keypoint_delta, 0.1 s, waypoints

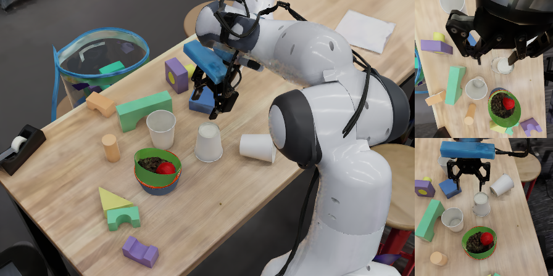R -9 1002 912, -38 89 -23, 57 3 -82, 77. Camera 1130, 0 78 63, 100 0 0

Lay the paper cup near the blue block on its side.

R444488481581528546573523551
